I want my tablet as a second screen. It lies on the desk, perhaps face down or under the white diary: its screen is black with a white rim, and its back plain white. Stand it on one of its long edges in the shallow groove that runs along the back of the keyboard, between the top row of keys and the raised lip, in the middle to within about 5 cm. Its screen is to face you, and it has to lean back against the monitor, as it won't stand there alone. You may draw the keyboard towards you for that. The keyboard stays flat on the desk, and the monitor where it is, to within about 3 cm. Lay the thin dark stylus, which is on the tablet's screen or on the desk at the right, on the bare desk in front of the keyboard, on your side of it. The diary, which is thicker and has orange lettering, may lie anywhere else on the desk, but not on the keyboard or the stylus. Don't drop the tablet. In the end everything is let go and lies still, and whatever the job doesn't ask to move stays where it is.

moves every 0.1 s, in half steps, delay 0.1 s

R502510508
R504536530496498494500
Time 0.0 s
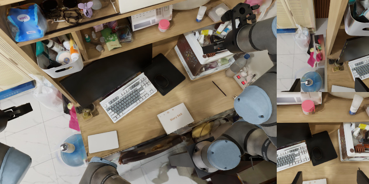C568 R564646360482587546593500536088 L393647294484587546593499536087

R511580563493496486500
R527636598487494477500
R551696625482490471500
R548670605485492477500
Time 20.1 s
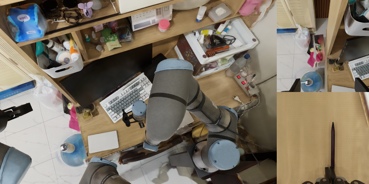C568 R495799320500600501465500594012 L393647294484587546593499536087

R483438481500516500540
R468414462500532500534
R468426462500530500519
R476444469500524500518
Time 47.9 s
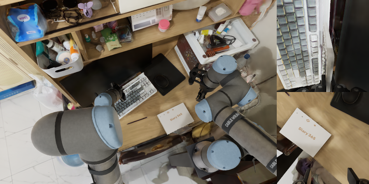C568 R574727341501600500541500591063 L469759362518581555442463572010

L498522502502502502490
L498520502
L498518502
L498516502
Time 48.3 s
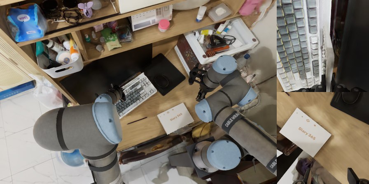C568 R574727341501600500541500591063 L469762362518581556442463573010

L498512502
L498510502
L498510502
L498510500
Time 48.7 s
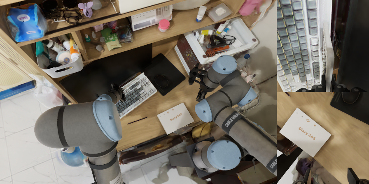C568 R574727341501600500541500591063 L468764362517581556443462573010

L498510500
L498510500
L498508500
L500508502
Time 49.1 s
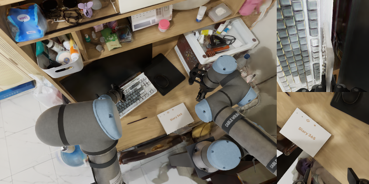C568 R574727341501600500541500591063 L468765362517581556443462573010

L500508502
L500508502
L500508500
L500508500
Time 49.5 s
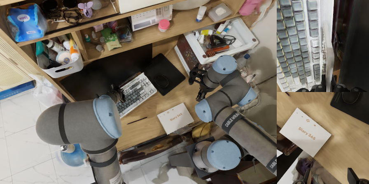C568 R574727341501600500541500591063 L468766362517581556443462573010

L500508500
L498508500
L498508500
L500506500
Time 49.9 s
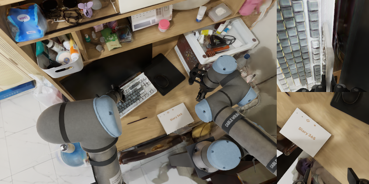C568 R574727341501600500541500591063 L468767362517581556443462573010

hold
hold
hold
hold
L500500500500500500518
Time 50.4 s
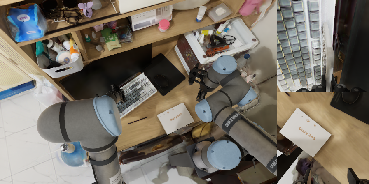C568 R574727341501600500541500591063 L468767362517581556443462573010

L500500500500500500518
L500500500500500500518
L500500500500500500518
L500500500500500500515
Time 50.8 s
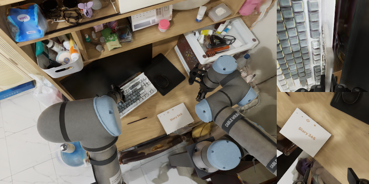C568 R574727341501600500541500591063 L468767362517581556443462573028

hold
hold
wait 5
L496494502512500509500
L494488506523500517500
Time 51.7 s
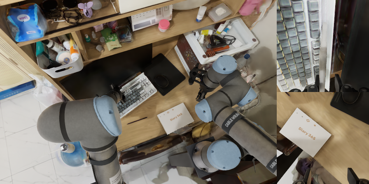C568 R574727341501600500541500591063 L468767362517581556443462573028

L494482508535500526500
L494476508542500534500
L489472511546500537500
L487470513550500539500
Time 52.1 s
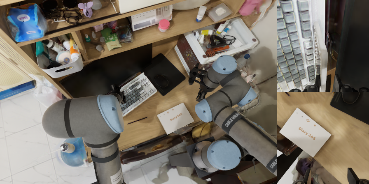C568 R574727341501600500541500591063 L467765364508573568448445566028

L483474517550500541500
L481478521552500541500
L481482523552500541500
L481486525552500541500
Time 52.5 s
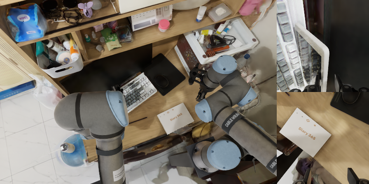C568 R574727341501600500541500591063 L465762366497558582459425552028

L481490523548500539500
L481494523546500537500
L481498521538500530500
L481500521533500526500
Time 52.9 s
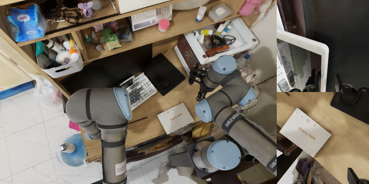C568 R574727341501600500541500591063 L463760369490539591472411535028

L485502517523500517500
L487502515517500513500
L496494502510500509500
L504484492506500504500
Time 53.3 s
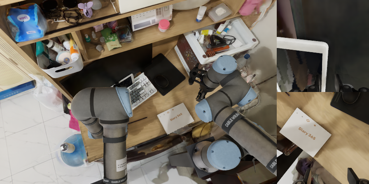C568 R574727341501600500541500591063 L461761371487529595479406526028

L520458471
L535434454
L550402437
L560382425
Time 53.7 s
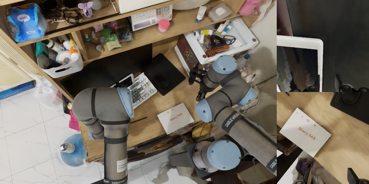C568 R574727341501600500541500591063 L464755368487528595480405525028

L565370415
L569364412
L552394431
L537426452
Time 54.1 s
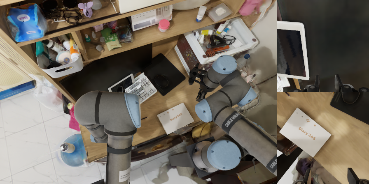C568 R574727341501600500541500591063 L472740358487528595480405525028

L520458471
L511478485
L504490492
L502494496
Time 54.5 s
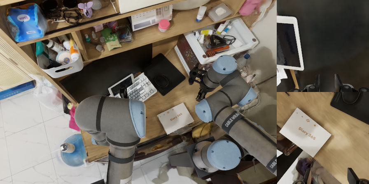C568 R574727341501600500541500591063 L474735355487528595480405525028

hold
hold
hold
hold
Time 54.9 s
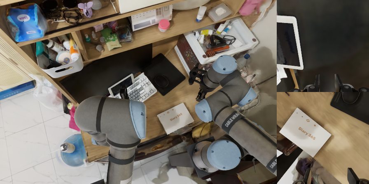C568 R574727341501600500541500591063 L474735354487528595480405525028

hold
L498512508500500500471
L495522512500500500471
L493534518500500500471
L491540520
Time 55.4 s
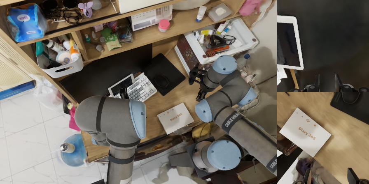C568 R574727341501600500541500591063 L474737355487528595480405525012

L491544522500500502480
L489544521500500502495
L489544523
L491542522
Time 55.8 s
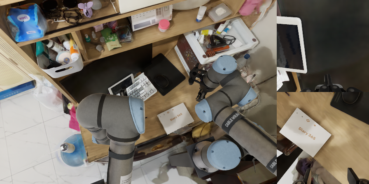C568 R574727341501600500541500591063 L473741358487528595480405525000

L491542522
L491542522
L491544522
L491544522
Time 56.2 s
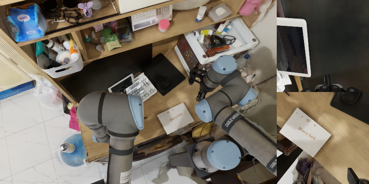C568 R574727341501600500541500591063 L472746360487528595481405525000

L491544522
L491544522
L491546522
L491542520
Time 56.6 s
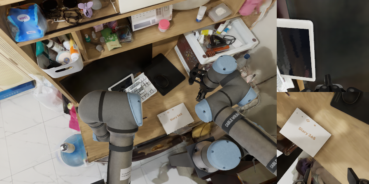C568 R574727341501600500541500591063 L471751363487528595481405525000

L491542520
L491540520
L491538520
L491536518
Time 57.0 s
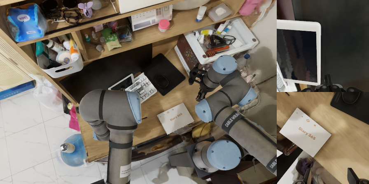C568 R574727341501600500541500591063 L470756365487528595481405525000

L493534516
L493532516
L493530514
L495526512
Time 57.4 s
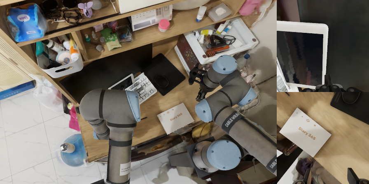C568 R574727341501600500541500591063 L469759367487528595481405525000

L495524512
L495522510
L496520508
L496518508
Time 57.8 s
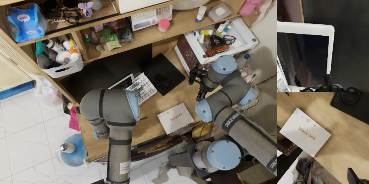C568 R574727341501600500541500591063 L468762369487528595481405525000

L496518506
L498516506
L498514506
L498512506
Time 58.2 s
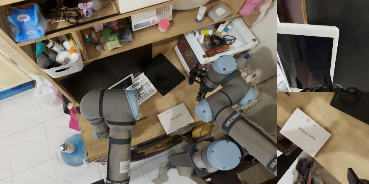C568 R574727341501600500541500591063 L468764369487528595481405525000

L498510504
L496510504
L496510504
L496510504
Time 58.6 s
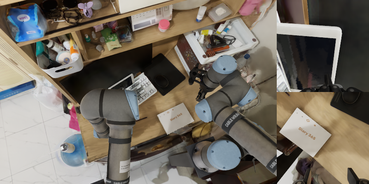C568 R574727341501600500541500591063 L468764370487528595481405525000

L496510504
L496510504
L496510504
L496510504
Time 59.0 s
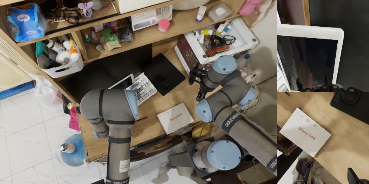C568 R574727341501600500541500591063 L467765370487528595481405525000

L496508504
L498508504
L498508504
L498508504
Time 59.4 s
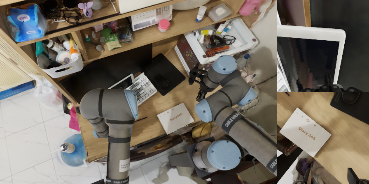C568 R574727341501600500541500591063 L467766371487528595481405525000

L498508502
L498506502
L498506500
L500504500
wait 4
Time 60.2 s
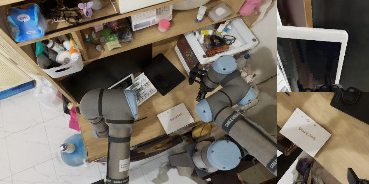C568 R574727341501600500541500591063 L467767371487528595481405525000

L500500500
L498500502
hold
L498500504
L496500504
L496500504
L496498504
L496498504
L498498504
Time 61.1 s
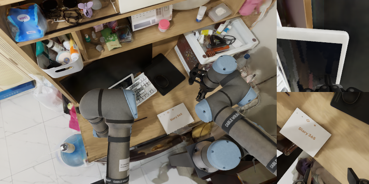C568 R574727341501600500541500591063 L466767372487528595481405525000

L498498506
L498498506
L498498506
L498498504
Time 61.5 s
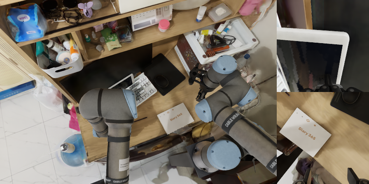C568 R574727341501600500541500591063 L466767372487528595481405525000

L496498504
L496498504
L500500500
hold
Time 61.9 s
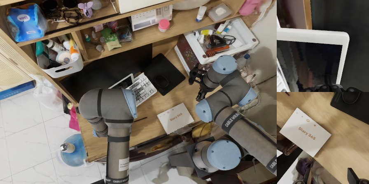C568 R574727341501600500541500591063 L466767373487528595481405525000

L500500498
L502498496
L502498494
L502498494
L507490488
L513480483
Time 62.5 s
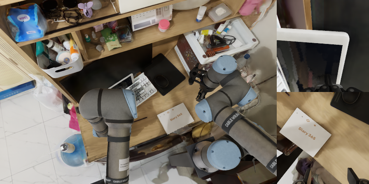C568 R574727341501600500541500591063 L466767372487528595481405525000

L526454465
L539426452
L552398435
L560380423
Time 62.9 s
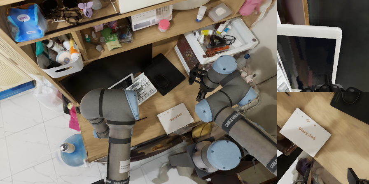C568 R574727341501600500541500591063 L469762368487528595481405526000

L567366416
L569362412
L554392431
L537424450
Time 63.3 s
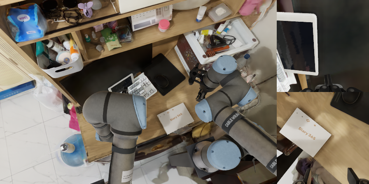C568 R574727341501600500541500591063 L477746358487528595481405525000

L520456471
L511476485
L504486492
L502492496
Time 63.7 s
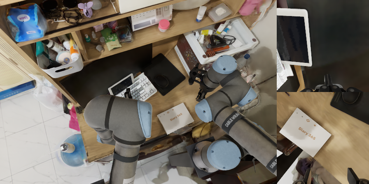C568 R574727341501600500541500591063 L479742355487528595481405525000

L502494498
hold
hold
hold
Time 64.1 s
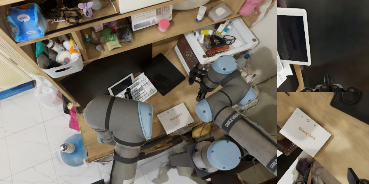C568 R574727341501600500541500591063 L480741355487528595481405525000

hold
hold
L498502500500500500540
L498502500500500500540
L498502500500500500540
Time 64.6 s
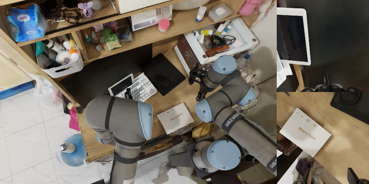C568 R574727341501600500541500591063 L480741355487528595481405525000

L500502500500500500540
L500502500500500500540
L500502500500500500540
L500500500500500500540
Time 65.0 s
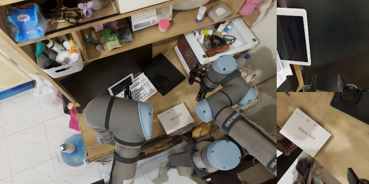C568 R574727341501600500541500591063 L480741355487528595481405525040

L500500500500500500540
L500500500500500500540
L500500500500500500531
L500500500500500500516
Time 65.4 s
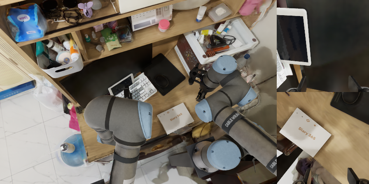C568 R574727341501600500541500591063 L480741355487528595481405525079

L500500500500500500508
L500500500500500500505
hold
hold
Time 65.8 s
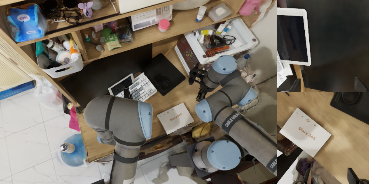C568 R574727341501600500541500591063 L480741355487528595481405525087

hold
hold
hold
hold
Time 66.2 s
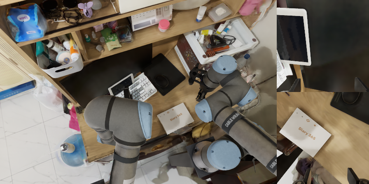C568 R574727341501600500541500591063 L480741355487528595481405525087

hold
hold
hold
hold
